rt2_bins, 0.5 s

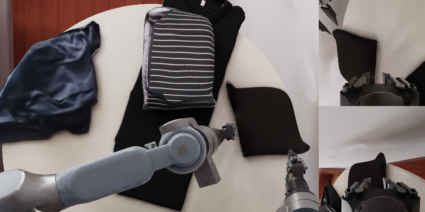R 409 -355 65, 72 -17 -67, -68 -3 -73, 28. L 485 -209 59, 38 -48 -79, -12 82 -56, 30. Camera 166 -16 1074, 36 -1 -93, -3 -100 0

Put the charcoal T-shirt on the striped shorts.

0 128 123 127 128 128 128 188 127 125 126 128 128 128 181
